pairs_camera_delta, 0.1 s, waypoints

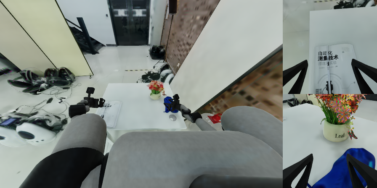R 240 75 737, -60 -28 75, 77 -46 45, 68. L -343 53 637, 8 -11 99, 99 7 -8, 89. Base. Camera 661, 0 -70 -72

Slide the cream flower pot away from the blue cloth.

R: position x=+0 y=+0 z=+0 rotation rx=-0.6 ry=+0.3 rz=-0.1 grip=+1 | L: rotation rx=+0.0 ry=+0.2 rz=+0.1 grip=+1 | base forward=+25 left=+0 turn_left=+0.0
